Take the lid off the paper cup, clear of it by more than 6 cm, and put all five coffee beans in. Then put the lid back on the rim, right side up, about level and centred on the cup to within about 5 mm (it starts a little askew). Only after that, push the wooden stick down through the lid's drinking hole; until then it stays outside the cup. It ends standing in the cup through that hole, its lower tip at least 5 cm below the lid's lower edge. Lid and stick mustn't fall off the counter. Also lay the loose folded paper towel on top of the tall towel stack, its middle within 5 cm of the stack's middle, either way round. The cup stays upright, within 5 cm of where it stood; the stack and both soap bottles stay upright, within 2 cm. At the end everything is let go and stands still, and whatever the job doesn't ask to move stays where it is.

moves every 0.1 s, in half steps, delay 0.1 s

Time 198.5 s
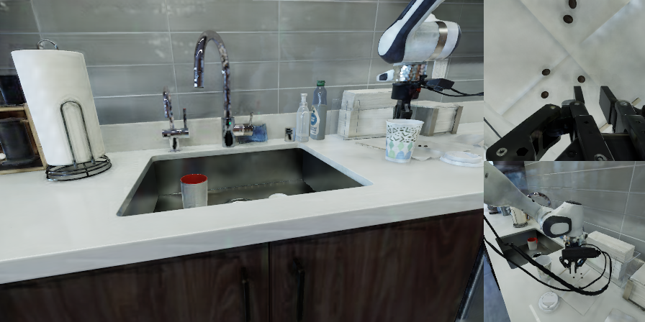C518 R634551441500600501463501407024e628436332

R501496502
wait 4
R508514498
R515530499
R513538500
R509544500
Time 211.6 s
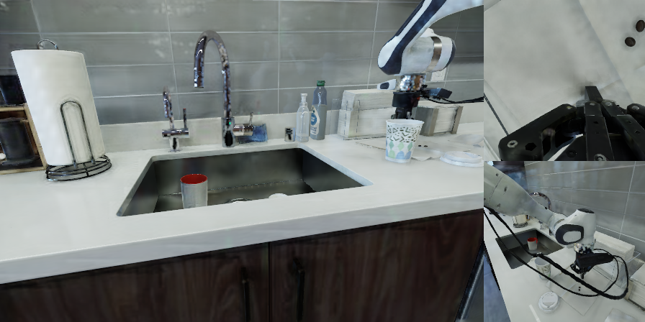C518 R642558451499600501480501402000e631445341

R501510497
R501510497
R501510497
R501510497
R501510497
R501510497
R500510496
R501510497
R500510496
R500510496
R500510496
R500510496
R500510496
R500510496
R500510496
R500510496
R500510496
R496492497
R494474496
R490456498499500498524
R486442498499500498524
R487444497499500498521
R491450495496500497513
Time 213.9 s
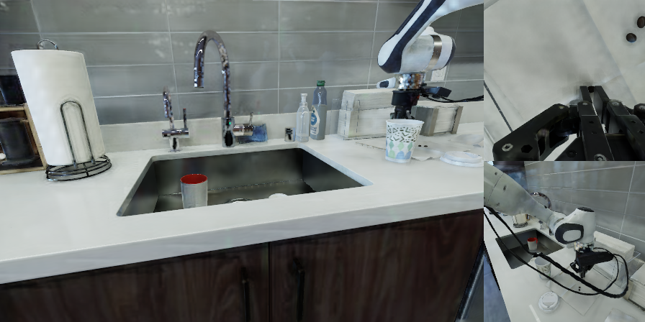C518 R641555452498600503480503402022e631444341

R496462491
R498470492
R498474492
R499474494
R500476496
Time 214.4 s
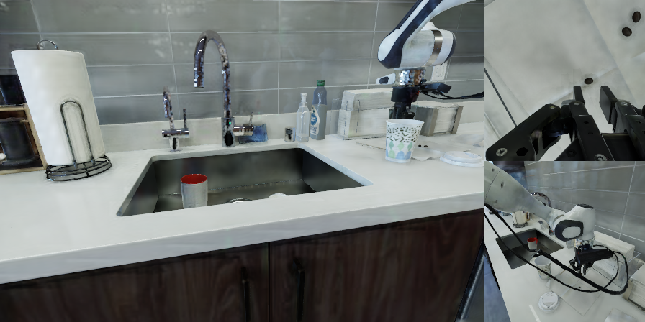C518 R640553451498600502481501402024e631443340

R503480496
R504490498
R504498498
R504502500
R503504501
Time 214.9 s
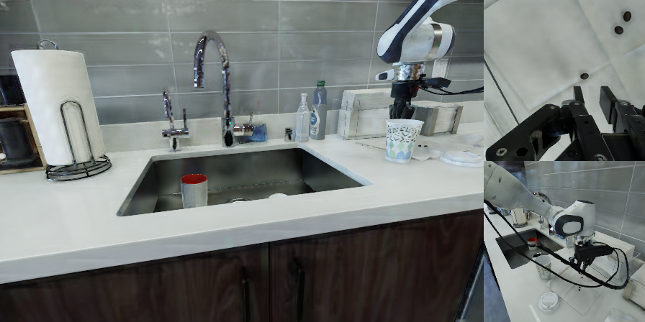C518 R640550451500600501480501402024e631442339

R503504501
R500504500
R500504500
R500504500
R500504500
R500504500
R500504500
R509522500
R515538499
R515544499
R511542504
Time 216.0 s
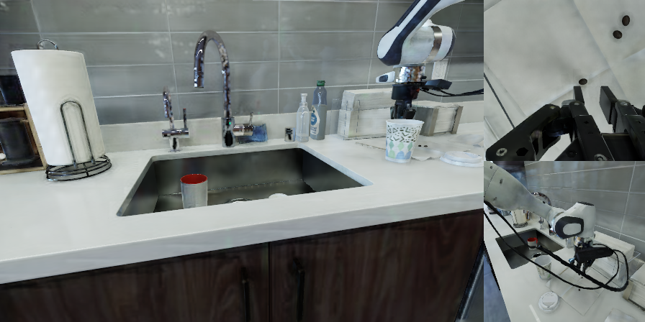C518 R642554450501600499479499402024e630443340

R506532508
R503524510506498504500
R503516510506498504500
R500514509506498504500
R500512509506498504500
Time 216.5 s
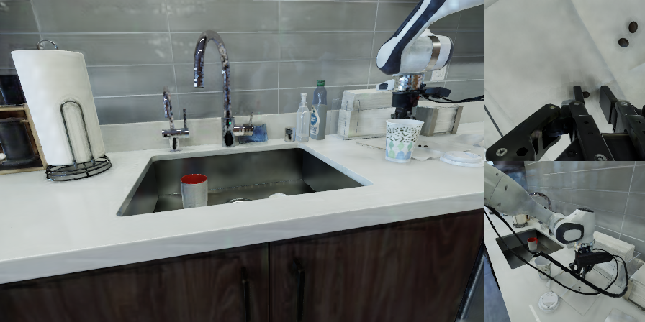C518 R642558450502600499479499402024e630445341

R500512509506498504500
R500508509504498504476
R497508508504498504476
R499508507504498504479
R499508507504498504488
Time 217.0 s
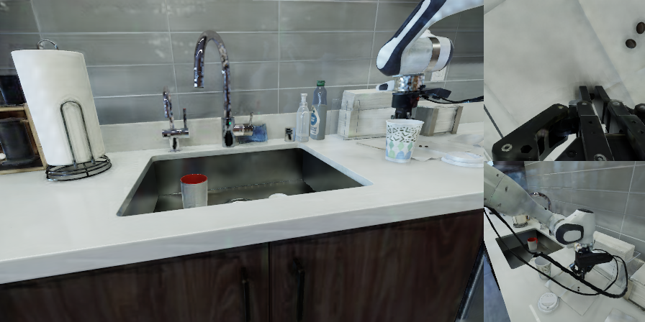C518 R642558450502600499479499402008e630445342

R499508507504498504492
R498508505504498504492
R497508504503498505492
R496508500
R496508497
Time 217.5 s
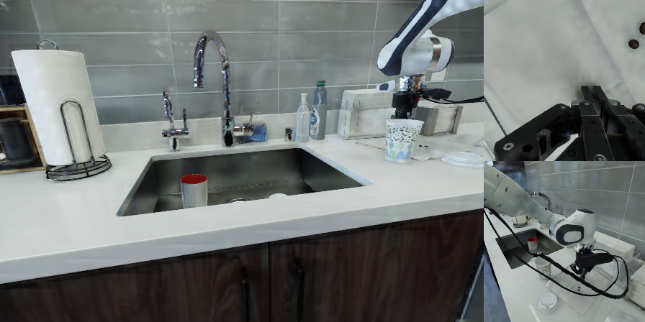C518 R643558451500600501480501402008e631445341

R496508497
R496508497
R496508497
R496508497
R496508497
R496508497
R496508497
R496508497
R496508497
R496508497
R496508497
R496508497
R496508497
R496508497
R496508497
R494476496
R493446495
R480410472
R465378448
R443354408495500503492
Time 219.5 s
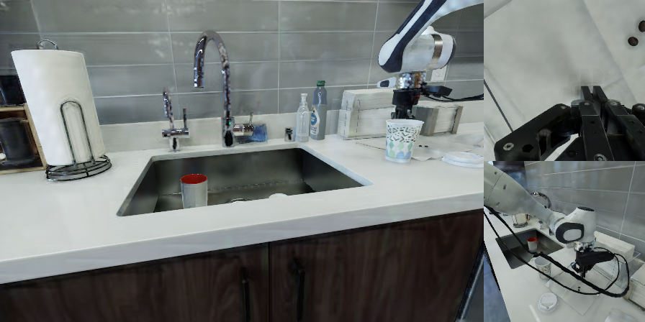C518 R641552451499600503480502402008e631441337

R431344374494502501492
R420348348493502499492
R417360331493504499492
R419394326495504498492
R424424323
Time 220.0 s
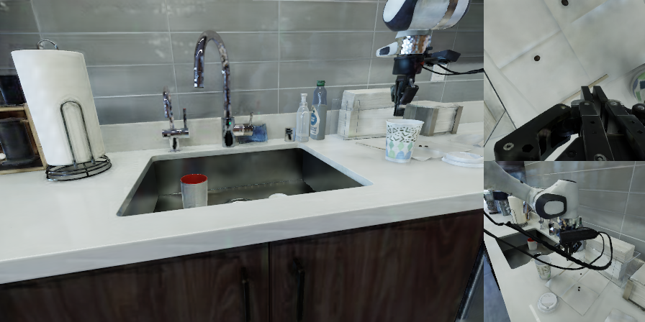C518 R624526430497600501481500402008e632426316

R437466341498504496492
R452496361502504495492
R474536401504504494492
R491564436504504494492
R501572462502504495492
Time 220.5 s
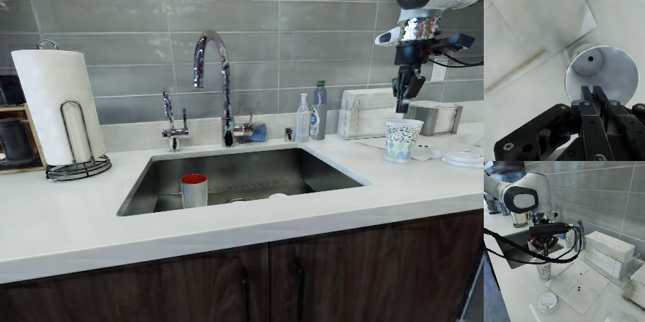C518 R615529411498600500482500402008e634420302

R505568479502504495492
R505548493503504496492
R504532498
R503512501501504497514
R501500502501504497507
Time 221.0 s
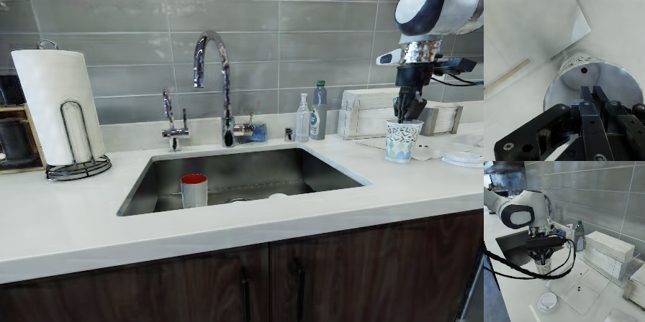C518 R616540408499600500482500402008e634420303

R502492504501504497506
R502490504
R502490504
R502490504
R502490504
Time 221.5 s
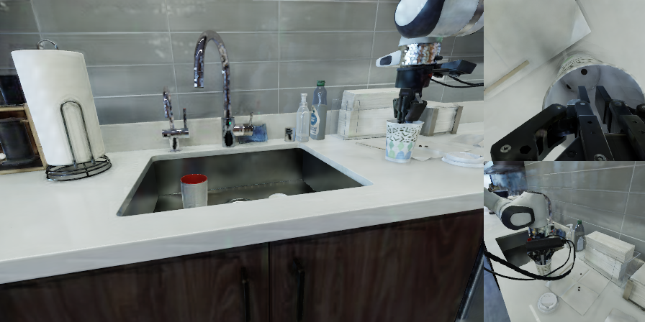C518 R616540408499600500481500402015e633421303

R502492504
R502492504
R503494501
R502494499
R501496497
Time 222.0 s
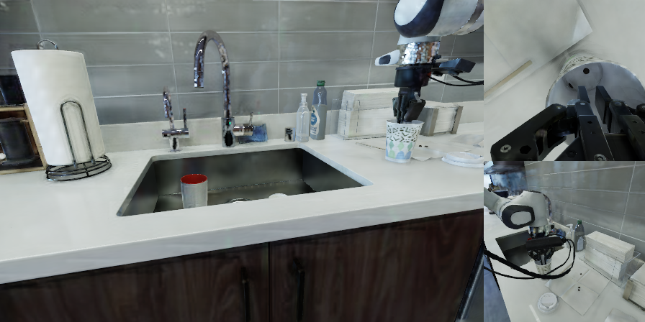C518 R616540409500600501480501402015e633421303

R501498497
R500498496
R500500496
R500500496
R500500496
R500500496
R500500496
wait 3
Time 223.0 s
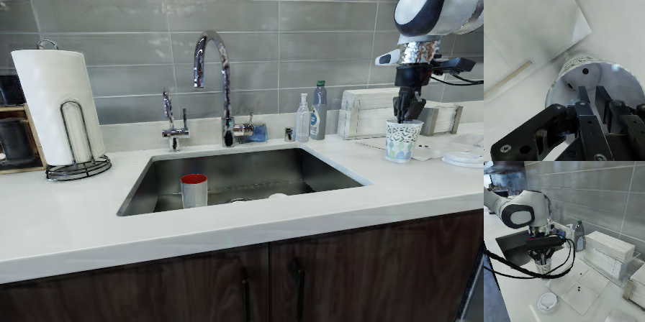C518 R616539409500600501480501402015e634420302

hold
R500472500
R500444500
R504420504
R510406511
R533420526497504504500
R553438541493508504500
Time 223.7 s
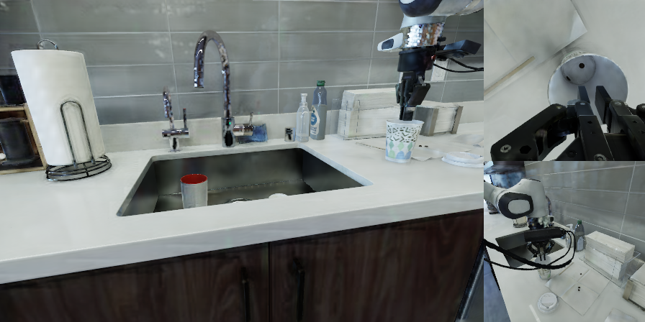C518 R618525409499600500479500402015e635420300

R584474566493510504500
R601504588493510504500
R612548605496510504509
R612582614497510504509
R606610615499510503507
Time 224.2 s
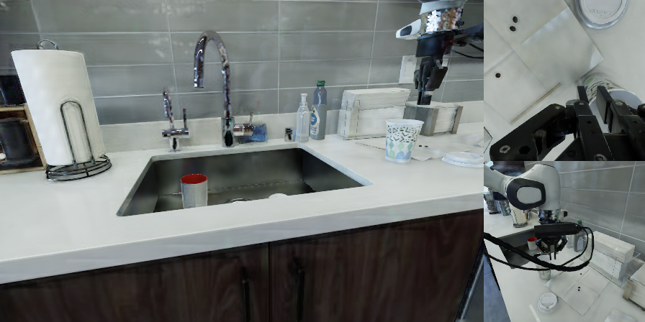C518 R637524419500600498470498405024e636422306

R599624619504510503500
R583624609505508502500
R568618598507508501500
R545602578508504503500
R527588560506502504500
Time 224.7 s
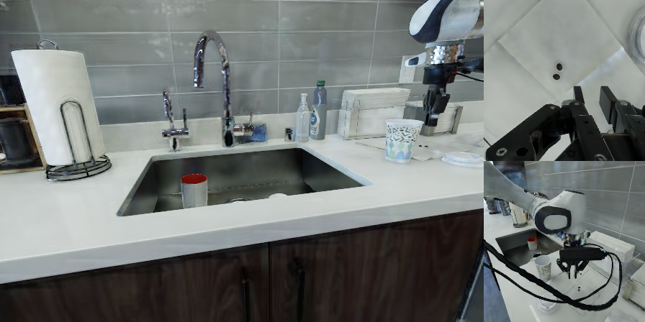C518 R654544433502600499463499407024e635430324

R513560545506498504500
R504538536505498506500
R500522531505498506500
R500516527505498506500
R499516525505498506500
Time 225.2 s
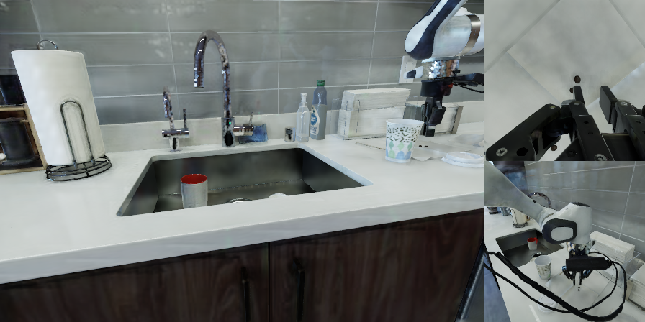C518 R655548435503600499462500407024e635434329

R500518522505498506500
R501518520504498504500
R501514515
R500508509
R498502505
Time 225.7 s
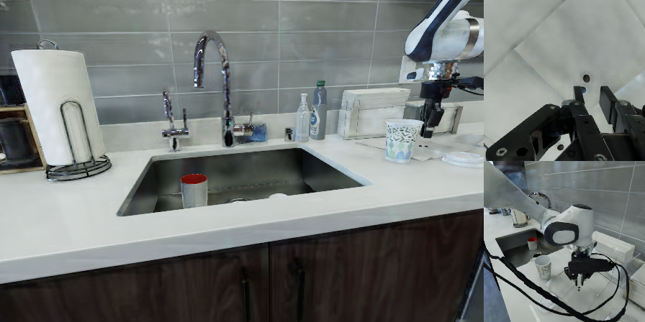C518 R655551438500600501463501407024e635435331

hold
R497496499
R498496496
R500498496
R500498496
R500498496
R500498496
R500498496
R500498496
R508514489
R516528483
R514536484
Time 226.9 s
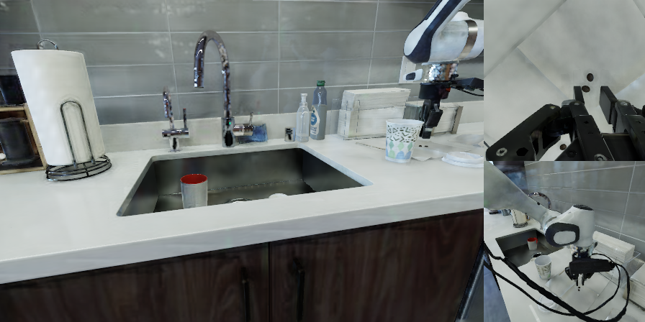C518 R656552438500600501463501407024e635435332

R509540487
R502536495
R499530498
R498526501
R498522501
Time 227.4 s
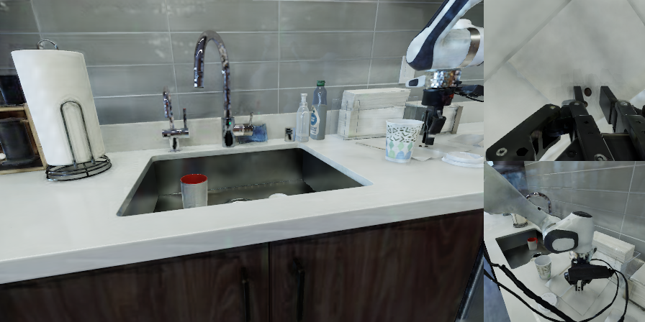C518 R657557437500600501463501407024e635436333

R500520500
R500518500
R500516500500498500476
R500512500500498500476
R500510500500498500479
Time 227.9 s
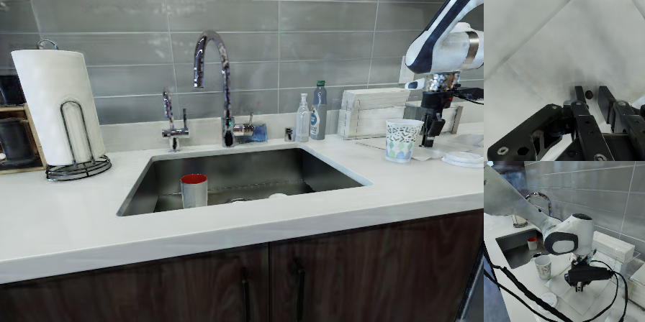C518 R657558437500600501463501407009e635437333

R500510500500500500488
R500510500500500500494
R500508500501500502494
R500508500500500500494
R500508500
R500508500
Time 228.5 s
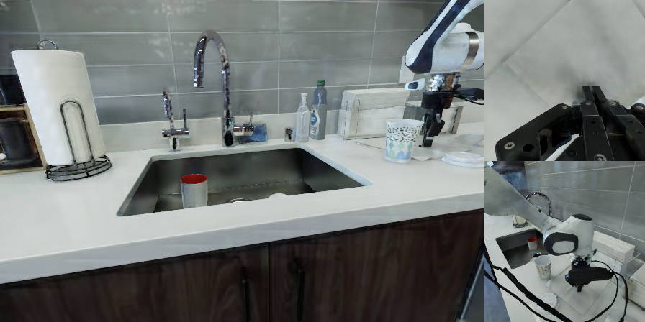C518 R657557437500600501463501407006e635435331

R500508500
R500508500
R500508500
R500508500
R500508500
R500508500
R500508500
R500508500
R500508500
R500508500
R500508500
R500508500
R500508500
R500508500
R500508500
R499476498
R496446497
R475410481
R452374466498500501494
R421344439
R400330415496502500494
R384336392494502501494
R377348378493504499494
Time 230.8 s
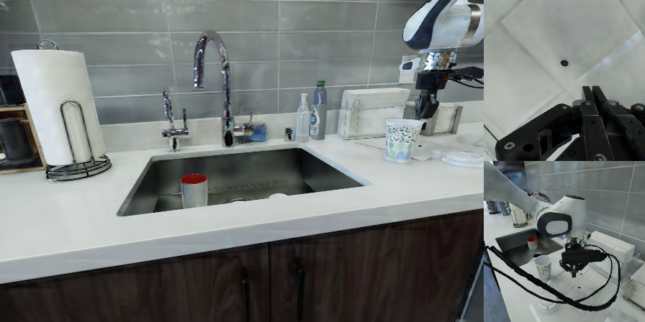C518 R642538432497600501465500406006e634429321

R379384372496504497494
R384414372497504495494
R405458384499504494494
R425488397500506491494
R460526424500506491494
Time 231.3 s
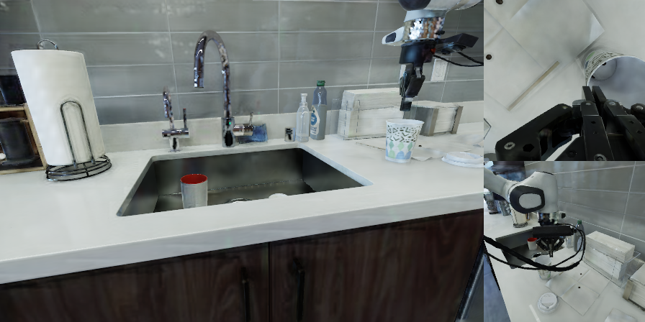C518 R618526415496600500465498406006e634421304

R484554450503506492494
R506562471504506494494
R514558482504504494494
R513540491502504495494
R512522496502504495494
